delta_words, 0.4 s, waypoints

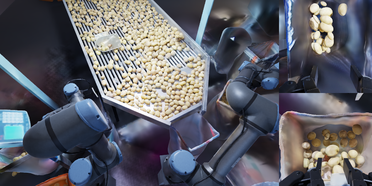R 794 1023 695, -19 97 13, 58 0 81, 37. L -390 1020 498, 0 100 0, 93 0 38, 55. Camera 1064, -1 83 55, 100 1 0

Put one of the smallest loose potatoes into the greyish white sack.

R up 3 tipaway 0 open 1 L open 1
